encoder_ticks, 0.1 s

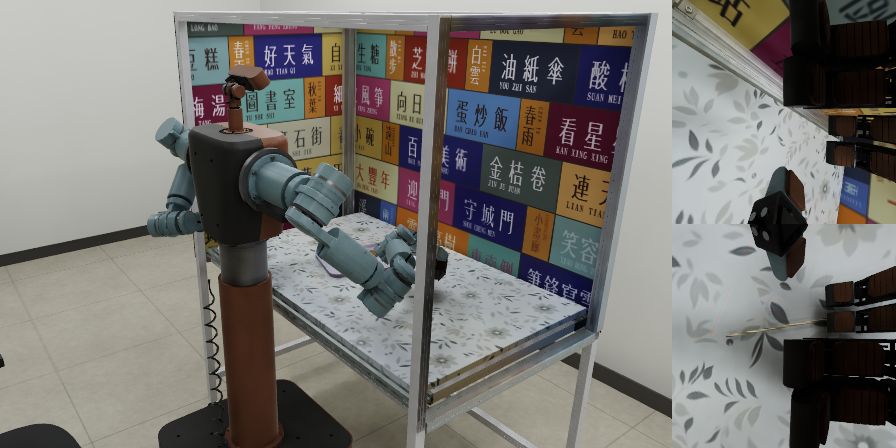R joints 136 -73 19 78 5 -41 -127, 483 -214 36, -48 -8 -87, -88 7 48, 39, tips -73 -73 108, -78 -120 115, -57 -135 114, -14 -82 62, 5 -92 53. L joints -46 -123 -105 125 -152 -31 -15, 356 412 149, 31 1 -95, 69 68 24, 39, tips -73 77 105, -76 124 112, -54 139 112, -12 82 61, 8 92 53. Camera -723 -1440 851, 56 76 -34, 81 -59 0
3594,1216,2265,2931,2109,1583,601,39,-73,-73,108,-78,-120,115,-57,-135,114,-14,-82,62,5,-92,53,1520,646,850,3468,322,1699,1875,39,-73,77,105,-76,124,112,-54,139,112,-12,82,61,8,92,53

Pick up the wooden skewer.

3587,1213,2268,2927,2094,1584,609,40,-73,-74,108,-78,-119,115,-57,-134,113,-14,-81,62,5,-92,53,1520,646,850,3467,322,1699,1875,41,-73,77,105,-76,124,112,-54,139,112,-12,82,61,8,92,53
